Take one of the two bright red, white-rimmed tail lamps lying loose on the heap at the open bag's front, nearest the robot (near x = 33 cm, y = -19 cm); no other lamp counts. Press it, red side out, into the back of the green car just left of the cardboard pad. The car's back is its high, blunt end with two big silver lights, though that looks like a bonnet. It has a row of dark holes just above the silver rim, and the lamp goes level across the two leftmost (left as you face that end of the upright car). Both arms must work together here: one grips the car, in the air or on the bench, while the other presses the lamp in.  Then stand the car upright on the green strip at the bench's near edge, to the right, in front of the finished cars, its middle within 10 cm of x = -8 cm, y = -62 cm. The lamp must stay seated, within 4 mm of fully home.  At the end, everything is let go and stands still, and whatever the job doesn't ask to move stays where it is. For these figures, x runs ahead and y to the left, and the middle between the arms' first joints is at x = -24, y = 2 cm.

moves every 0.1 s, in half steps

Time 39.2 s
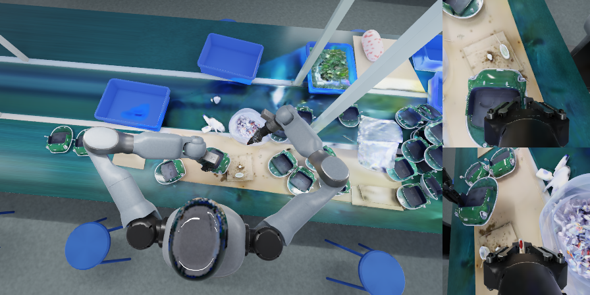C572 R539787341446581480533543584010e608695276 L492787305523597490460500408012e393675305

R467486450465546529491 L513486508502478502490e542424497
R465486448464548531491 L513484508502478502490e544426494
R463488446464548531491 L511484511502478502490
R461486447465548529491e530486450 L511486509502478502490
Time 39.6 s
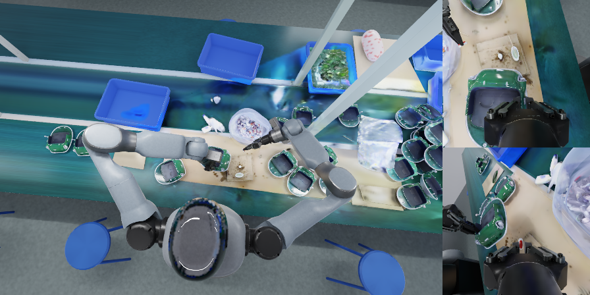C572 R532785332423562485546570554010e615699266 L495783306524597494476500403012e399663304

R463486444463546529491e528474450 L513488506502480502490e533456494
R467486444465544529491 L511488507502484502490e533456492
R465488446465546529491 L507490507502486502490
R462486440463546529491 L507492507502486502490
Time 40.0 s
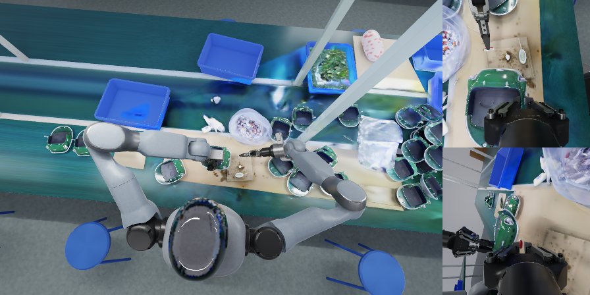C572 R526783324411545499543587522010e620698255 L497781307524597498488501401012e404657303

R460484443465542529491e521490441 L508492503500490500490e529464490
R463484448469540528491e514484452 L508492503500492500490e537454487
R471488461478528519491 L501494508502492502490
R478490473484520514491 L501498506502494502490
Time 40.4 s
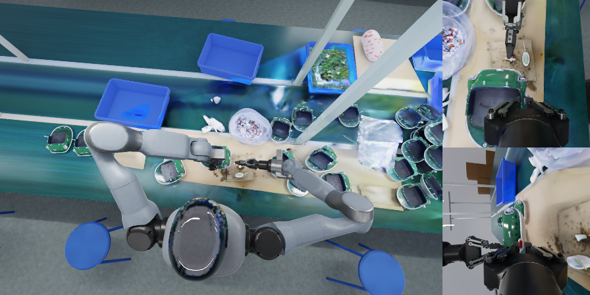C572 R520781314406529518528596490010e624697243 L498780307524597499495501400012e409651301

R487490490493510507491 Le523476491
R495496495 Le521476491
R499494504 L496500502
R501494506
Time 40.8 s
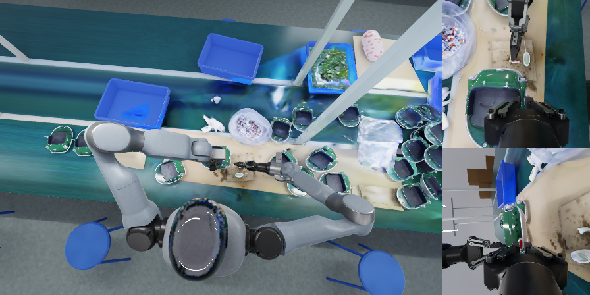C572 R519780312406528520526596487010e624697242 L498780308524597500496501400012e411648300

R501494506
R501494506
R501496504
hold
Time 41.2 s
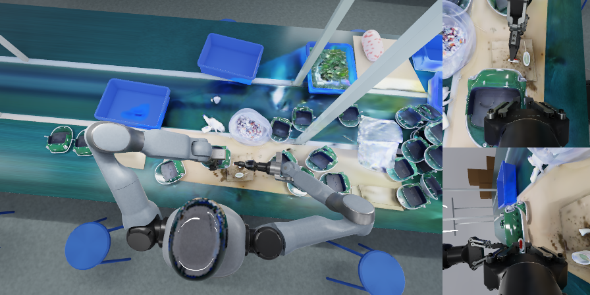C572 R519780312406528520526596487010e624697241 L498780308524597500496501400012e411648300

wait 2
R496502501502502502491
R492504503
R490508497502502500491
R488508498
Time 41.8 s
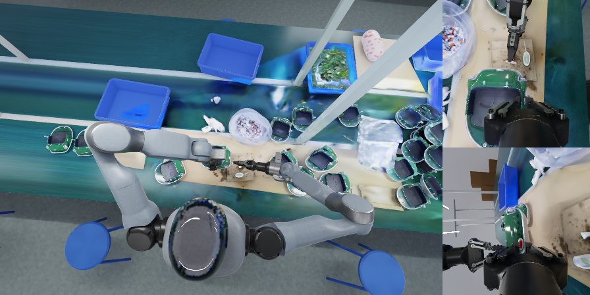C572 R518780314406527523525596489010e624697242 L498780308524597500496501400012e411648300

R487506496e495490523
R486506498e494486529
R484504500
R484504500
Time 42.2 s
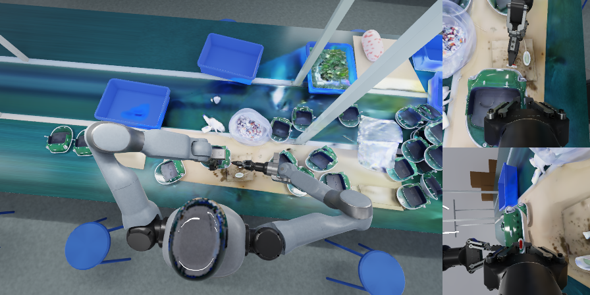C572 R515781314406527523525596489010e623696246 L498780308524597500496501400012e411648300

R484502502
R486502500
R484502502 L504498499
R486502502
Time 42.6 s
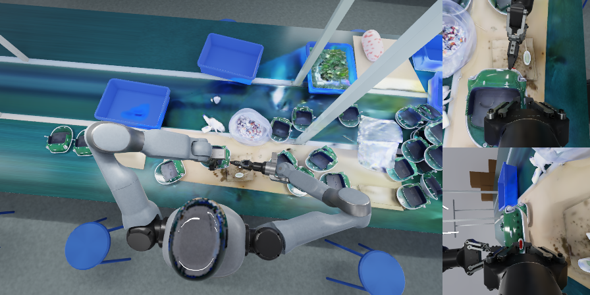C572 R513782314407527523525596489010e622696248 L498780308523597500496501400012e411648300

R488500500e493492521 L504498499
R490500499e494490519 L506498497
R492498499 L506498497
R492498497 L508498499
